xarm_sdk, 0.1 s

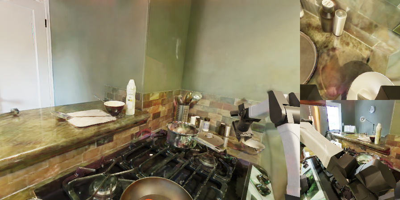R 214 -515 61, 15 -71 -69, -87 -43 25, 30. Camera 150 488 432, 61 -77 -20, -77 -64 8
arm.set_servo_cartesian([214.1, -515.0, 61.4, 160.0, -43.2, -50.0])
arm.set_gripper_position(350)

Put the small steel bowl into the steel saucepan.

arm.set_servo_cartesian([210.7, -510.6, 46.3, 160.6, -41.7, -50.3])
arm.set_gripper_position(357)
